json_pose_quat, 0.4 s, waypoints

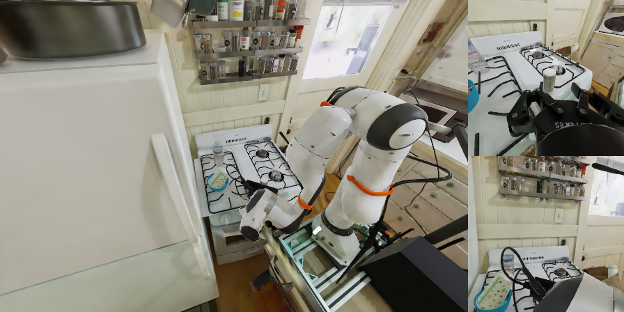R 281 197 96, 62 -67 -40, -73 -68 0, 72. Camera -121 582 799, 67 -33 -67, -44 -90 1
{"arm": {"position": [0.281, 0.197, 0.096], "rotation": [0.219, 0.767, -0.334, 0.502], "gripper": 0.072}}

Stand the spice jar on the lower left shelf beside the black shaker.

{"arm": {"position": [0.284, 0.196, 0.092], "rotation": [0.216, 0.766, -0.330, 0.507], "gripper": 0.073}}
